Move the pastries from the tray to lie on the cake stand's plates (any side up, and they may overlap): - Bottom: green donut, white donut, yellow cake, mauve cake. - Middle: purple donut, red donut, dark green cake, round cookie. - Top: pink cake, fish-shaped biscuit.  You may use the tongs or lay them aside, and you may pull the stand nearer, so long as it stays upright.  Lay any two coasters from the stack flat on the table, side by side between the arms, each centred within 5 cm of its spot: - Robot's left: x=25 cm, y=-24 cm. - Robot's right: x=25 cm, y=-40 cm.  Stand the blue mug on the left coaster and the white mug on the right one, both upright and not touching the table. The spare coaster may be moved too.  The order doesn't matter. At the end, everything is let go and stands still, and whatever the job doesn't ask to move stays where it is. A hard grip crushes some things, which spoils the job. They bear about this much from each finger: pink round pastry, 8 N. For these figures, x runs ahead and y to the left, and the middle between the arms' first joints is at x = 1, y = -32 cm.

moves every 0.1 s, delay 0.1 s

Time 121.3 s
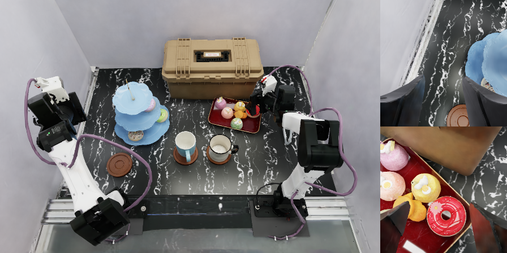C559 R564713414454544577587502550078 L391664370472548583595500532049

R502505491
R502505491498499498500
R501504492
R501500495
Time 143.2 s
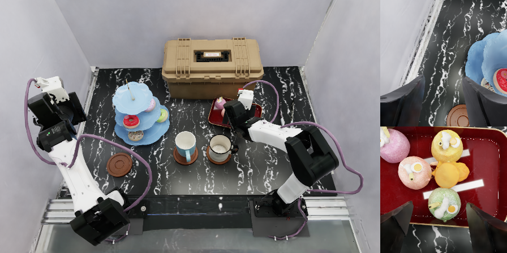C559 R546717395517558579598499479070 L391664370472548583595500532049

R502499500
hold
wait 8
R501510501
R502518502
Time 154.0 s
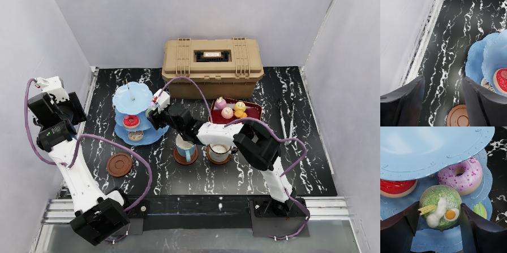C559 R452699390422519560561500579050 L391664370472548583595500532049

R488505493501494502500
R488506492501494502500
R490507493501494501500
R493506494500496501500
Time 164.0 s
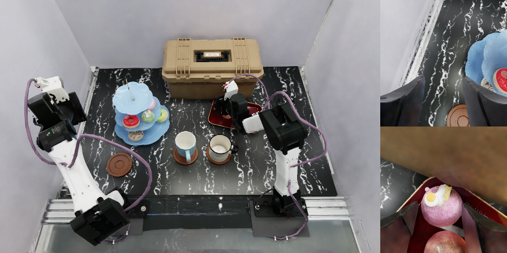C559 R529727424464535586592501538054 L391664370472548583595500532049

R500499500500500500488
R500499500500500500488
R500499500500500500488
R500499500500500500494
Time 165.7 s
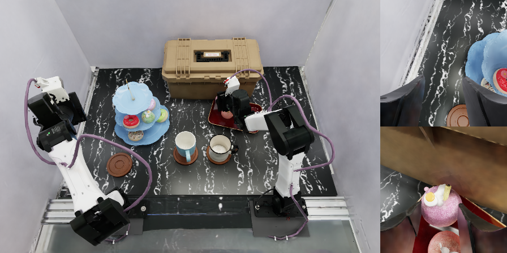C559 R529718423464533587592500538045 L391664370472548583595500532049

R499491502
R500494500
R500496500
R500498500
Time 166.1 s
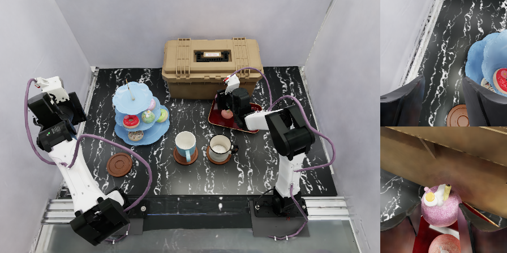C559 R528716424464532588592500538045 L391664370472548583595500532049

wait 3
R492495495500496500500
R483489490500492500500
R472483483500486501500
R463479478501481501500
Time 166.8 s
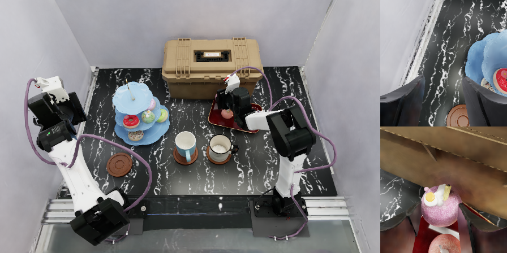C559 R528714424463531587592500539045 L391664370472548583595500532049

R461483478500480501500
R456488479499478500500
R454492480498477500500
R458496483498479500500
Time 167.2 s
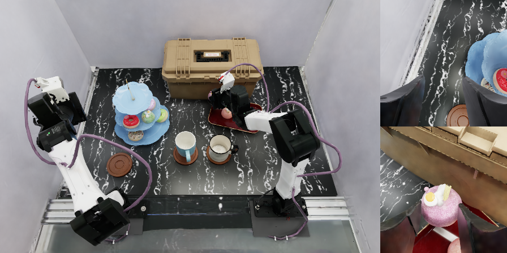C559 R518706419449529581585500553045 L391664370472548583595500532049

R455499483498478500500
R452502484498477500500
R455506487498479500500
R451513488497478499500
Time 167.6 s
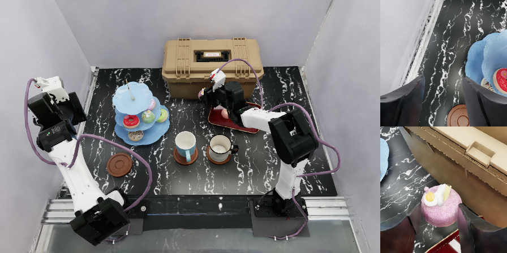C559 R508701417437527573575499566045 L391664370472548583595500532049

R450524488495478498500
R454529489493479497500
R452530484494478497500
R452529480494476497500
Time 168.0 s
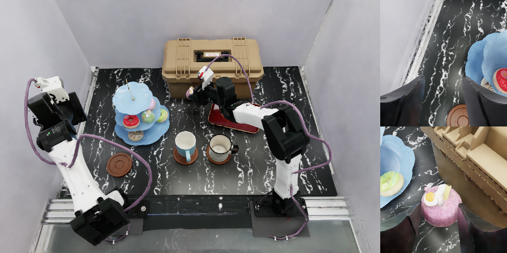C559 R493698416423524560561498579045 L391664370472548583595500532049

R459527480495479498500
R462531471495478498500
R466535463495477498500
R471535464495479498500
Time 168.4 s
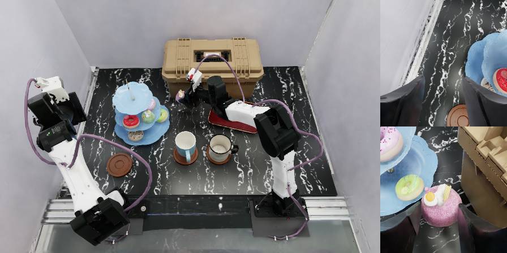C559 R482700412414524546546498589045 L391664370472548583595500532049

R474537458495479498500
R479538454496479498500
R482539449496479498500
R479543448496480498500
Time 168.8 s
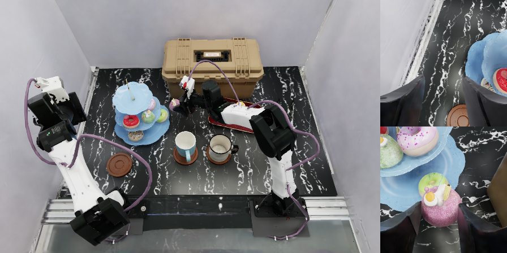C559 R476704402408525531531499595045 L391664370472548583595500532049

R475541451496481499500
R478533463497485500500
R477534475497489499500
R478534485496493498500
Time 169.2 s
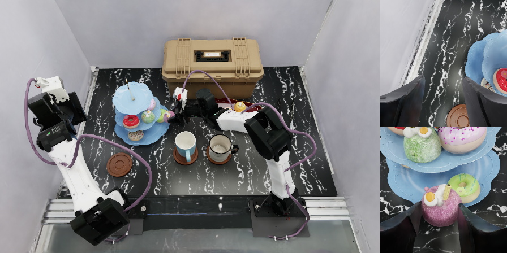C559 R469708391405524517517499598045 L391664370472548583595500532049

R477532491496495498500
R478529494497496499500
R482526496497497499500
R486526497497498499500
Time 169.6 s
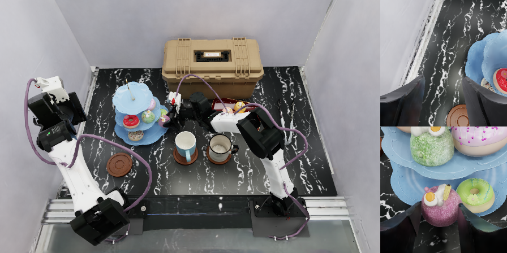C559 R464712389404525513514500599045 L391664370472548583595500532049

R490526498497499499500
R491526497497499499500
R491526496497499499500
R490526496497499499500
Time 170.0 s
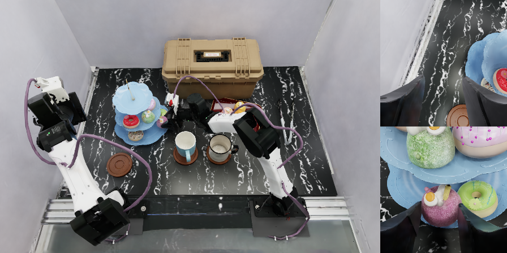C559 R461715390404525513513499599045 L391664370472548583595500532049

R490526496497499499500
R492524496496499499500
R495522496496499499500
R496520496496499499500
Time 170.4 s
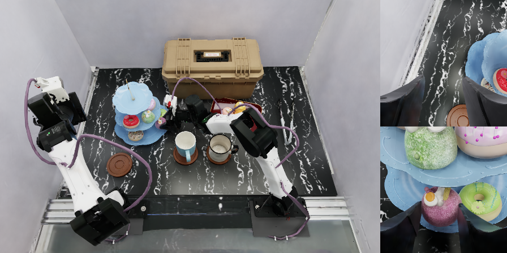C559 R459717390404525512513499599045 L391664370472548583595500532049

R497518496496499499500
R497519496496499499500
R497519496496499499500
R497518495496499499500
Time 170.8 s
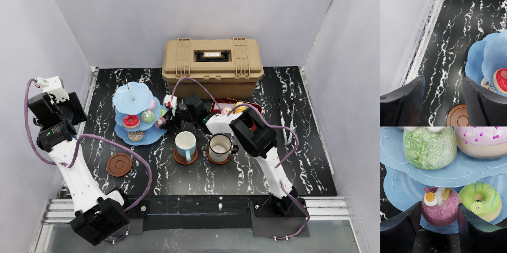C559 R459718390404525512513499599045 L391664370472548583595500532049

R498513495497499499500
R498504497
R499499498
hold
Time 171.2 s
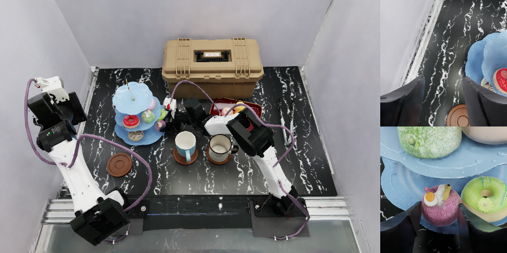C559 R458722389404526511512501599045 L391664370472548583595500532049

hold
hold
R501499500500500500515
R501499500500500500515
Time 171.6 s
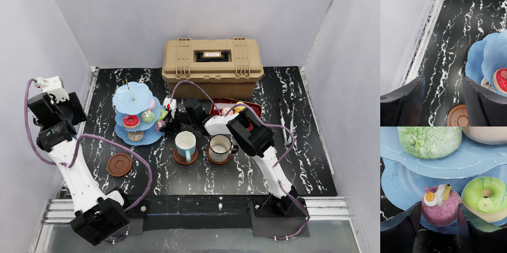C559 R458722389404526511512502599045 L391664370472548583595500532049

R500499500500500500512
R500499500
R500499500
hold
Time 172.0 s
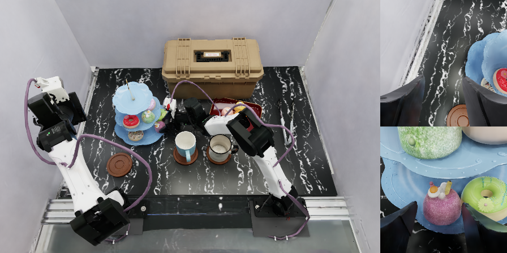C559 R458722389404526511512502599059 L391664370472548583595500532049

hold
R502491500
R504484500501500501500
R511479498
R519475497500500500500
R531472496
R540472495
R546475507500504499500
R547480516499508498500
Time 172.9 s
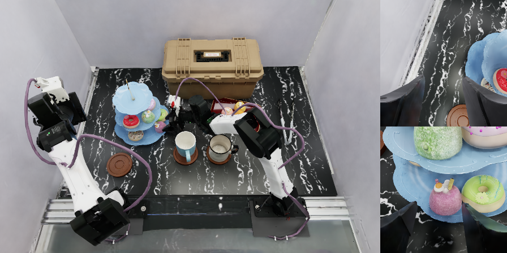C559 R463716387404525511512502599059 L391664370472548583595500532049

R536487516499508497500
R533490519499510496500
R532492523499513495500
R536491531498517495500
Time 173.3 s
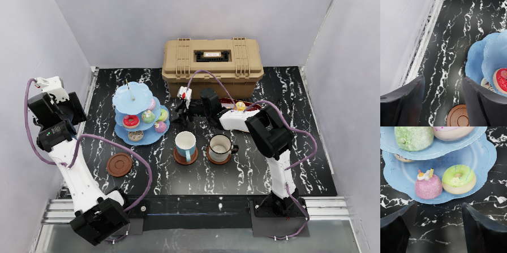C559 R474710394405525519520502598059 L391664370472548583595500532049

R530491526499514496500
R532488530499517496500
R532485531499519496500
R531482530500519497500
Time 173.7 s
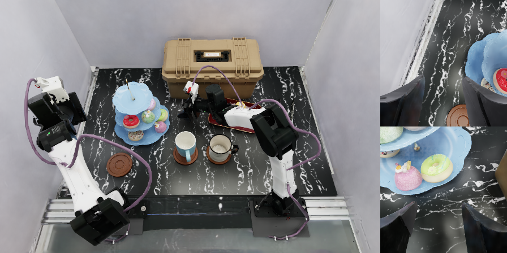C559 R481710402409529531533503594059 L391664370472548583595500532049

R533478531500523497500
R536477530500527497500
R534481521500530497500
R533485513500531498500
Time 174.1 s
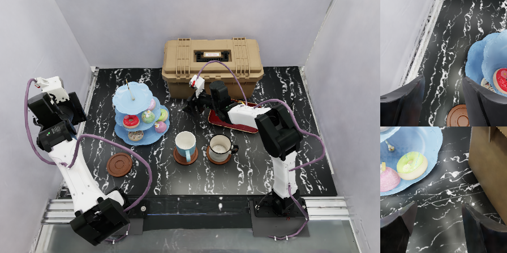C559 R488707409418532546550502587059 L391664370472548583595500532049

R533491505499532498505
R533498500498533498505
R529498497499533498500
R529497497499533498500
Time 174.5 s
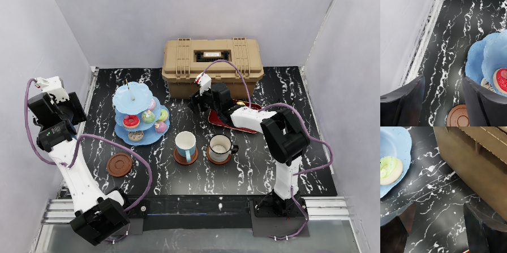C559 R496706411434535566571501570063 L391664370472548583595500532049

R531494498500534499500
R534494499500535499500
R537497497499535498500
R538500495498535498500
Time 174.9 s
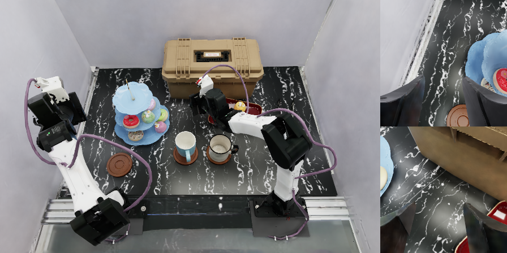C559 R500705410454536581587501549063 L391664370472548583595500532049

R539502493498535498500
R540503492497535497500
R540503491497535497500
R540501491497535497500
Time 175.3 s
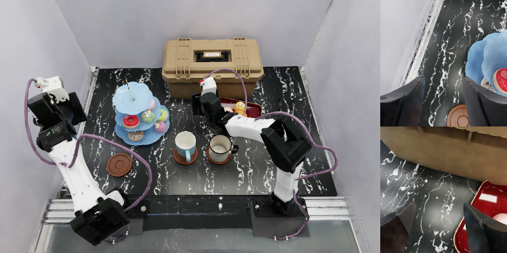C559 R506706409479538590597501523063 L391664370472548583595500532049

R539496493499536498500
R538494494500536498500
R539499494499536498500
R540507494497535496500
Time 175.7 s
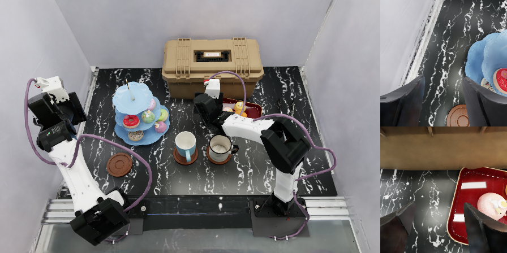C559 R512704408504539592600503495063 L391664370472548583595500532049

R542517495496535495505
R544524496494535493505
R547526496494535493500
R549524497494535493500
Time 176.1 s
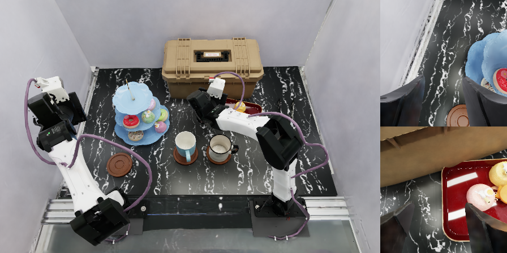C559 R517705409528542587594506467067 L391664370472548583595500532049

R551522496495535493500
R553520496495533492500
R548516493496527490500
R544513490496523489500
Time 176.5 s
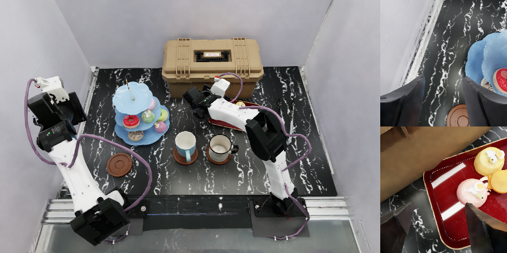C559 R524711412549547574581507442067 L391664370472548583595500532049

R540509489496519489500
R536505492497517489500
R536504492497515489500
R534503493497513488500
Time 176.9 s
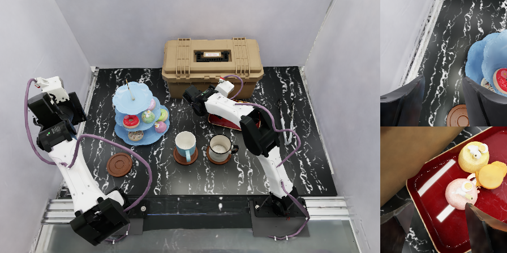C559 R528715412559549564570507429067 L391664370472548583595500532049

R532503493496512488500
R531502493496512488500
R531502493496511488500
R529501492496508488500
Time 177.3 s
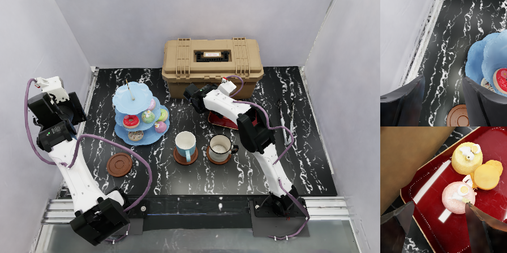C559 R531716413565550557562507422067 L391664370472548583595500532049

R526499491496505488500
R523497492496503488500
R520496493496502488500
R519496494496502488500
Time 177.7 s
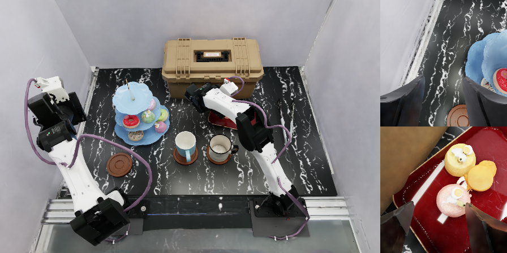C559 R533717412568550554559506419067 L391664370472548583595500532049

R519497494496501488500
R518498494497501489500
R515498495497501491500
R511499496498500493500
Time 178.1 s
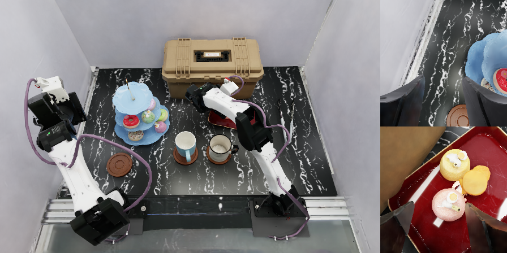C559 R536716411571547552558502419067 L391664370472548583595500532049

R506501496498500496500
R502502498
R500502498
R500502499
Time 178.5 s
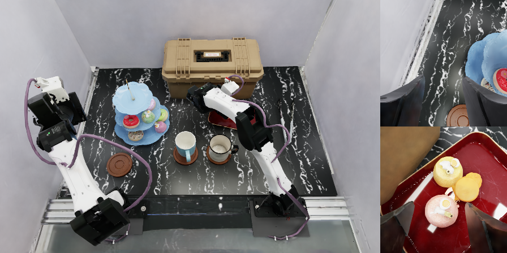C559 R538716411574544551558498418067 L391664370472548583595500532049

R499502499
hold
R498500501
R498500501
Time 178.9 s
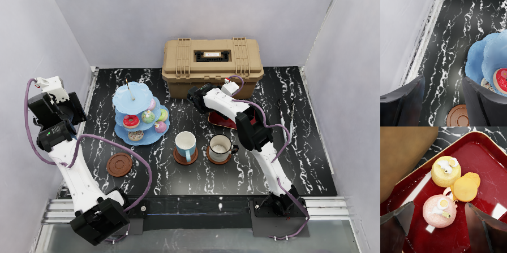C559 R539716410574544551558497418067 L391664370472548583595500532049

R498500501
R498500501
R498500501
R498500501
R498509501
R498517501
R499518500
R499519500
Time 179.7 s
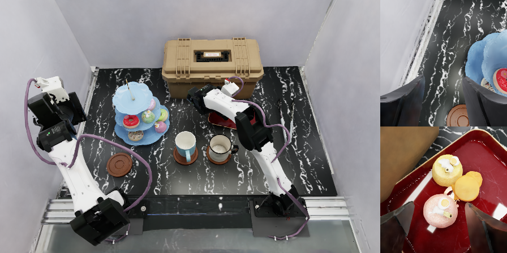C559 R538718410574544551558498418067 L391664370472548583595500532049

R498519500
R498519500
R498518500
R498514500
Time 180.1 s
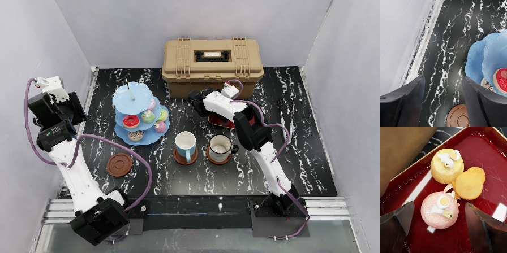C559 R539722410574544551558498418067 L391664370472548583595500532049

R498513500
R499512500
R499514499
R499514499
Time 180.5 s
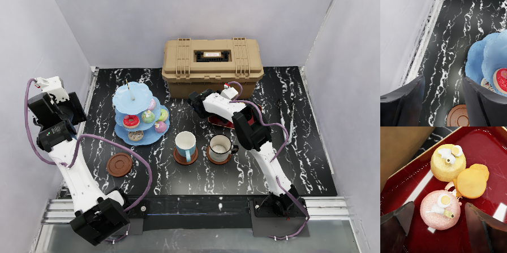C559 R538725411573544552558499418067 L391664370472548583595500532049

R499511499
R499508499
R499506499
R499505499
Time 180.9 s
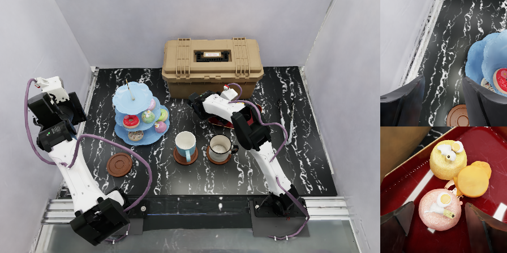C559 R538727411573544552558499418067 L391664370472548583595500532049

R499505499
R499505498
R500504499
R500502499
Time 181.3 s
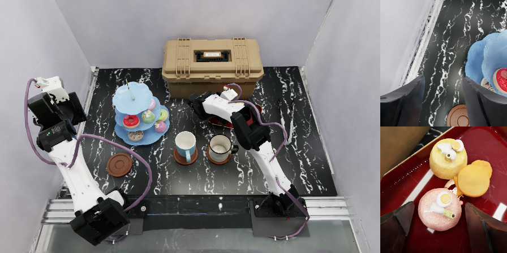C559 R538728411574544551558498418067 L391664370472548583595500532049

hold
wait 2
R500500500500500500495
R500500500500500500495
R500500500500500500495
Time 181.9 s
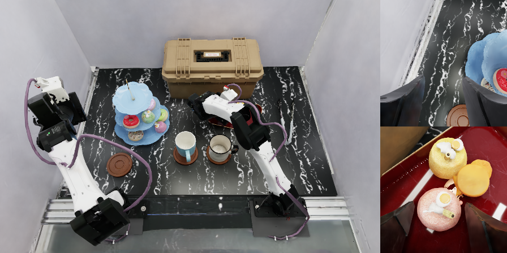C559 R538728410574544551558498418065 L391664370472548583595500532049

R500500500500500500495
R500500500500500500495
R500500500500500500495
hold
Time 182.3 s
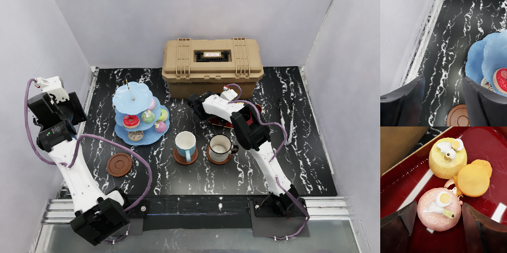C559 R538728410574544551558498418059 L391664370472548583595500532049

R500500499
R500500499
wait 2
R500500500500500500495
R500500500500500500495
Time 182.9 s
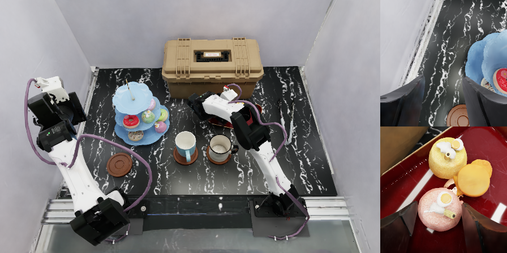C559 R538728410574544551558498418058 L391664370472548583595500532049

R500500500500500500495
hold
hold
hold
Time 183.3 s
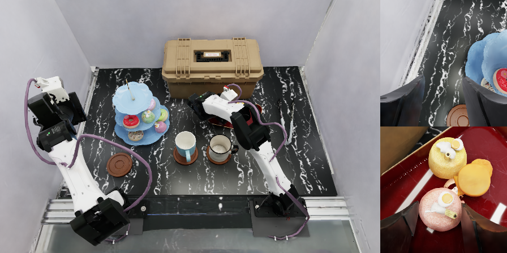C559 R539728410574544551558498418053 L391664370472548583595500532049

R500500500500500500495
R500500500500500500495
R500500500500500500495
R500500500500500500508
hold
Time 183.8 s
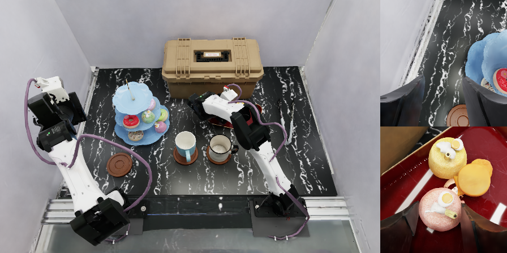C559 R539728410574544551558498418052 L391664370472548583595500532049

hold
R499488501502500502500
R498477503504500503500
R498467503504500503500
R497457503504500503500
R497457503504500503500
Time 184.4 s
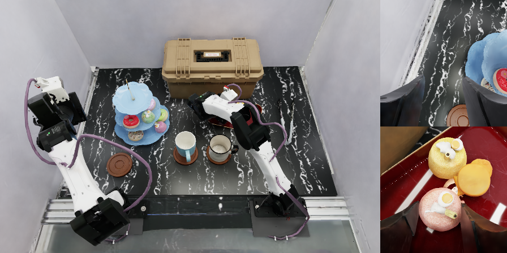C559 R539728410574544551558497419052 L391664370472548583595500532049

R497460504505500504500
R498467502504500504500
R498472502504500503500
R498475502503500503500
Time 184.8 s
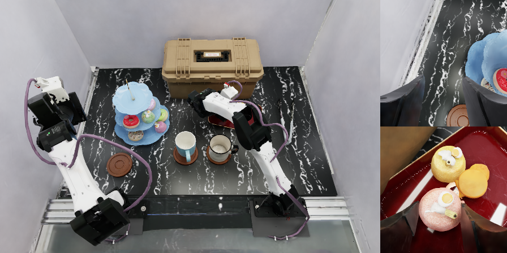C559 R538723411574544551558498418052 L391664370472548583595500532049

R497476502504500503500
R498477503504500503500
R498483502503500503500
R499491502
